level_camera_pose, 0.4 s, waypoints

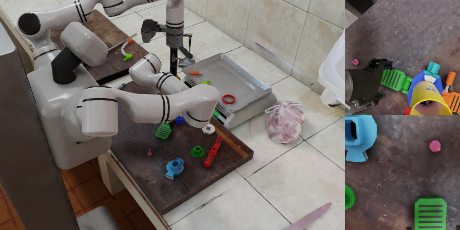R -33 906 927, 13 95 28, -92 1 40, 61. L 5 779 1012, -1 99 -10, 6 10 99, 62. Camera 1010, 0 68 73, 100 0 0
R492727482513595528408501540061 L501695503499599490506510599062

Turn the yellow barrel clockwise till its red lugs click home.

R492727482513595528408501539062 L502698505499599487505513599044
